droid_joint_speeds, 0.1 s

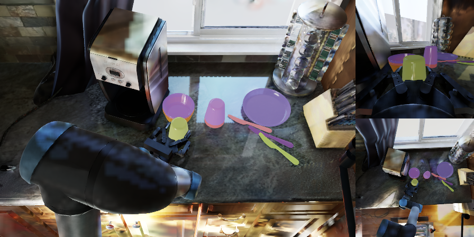R joints -200 -72 135 -59 -262 -179, 549 -92 44, 88 -46 -7, -46 -89 -1, 66. Camera -85 -101 997, 58 1 -81, 2 -100 0

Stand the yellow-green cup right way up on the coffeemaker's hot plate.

[-0.01, -0.17, 0.01, 0.15, -0.03, 0.01, 0.70]
